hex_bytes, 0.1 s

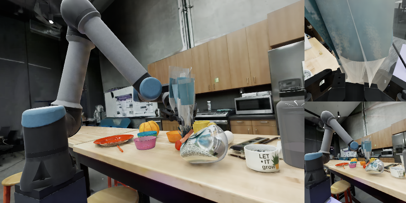R 98 51 486, 8 40 -91, -100 8 -6, 22. Camera 207, 0 -3 100, 99 11 0

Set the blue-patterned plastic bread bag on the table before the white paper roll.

7DA86A83C8037EB8EBBCC
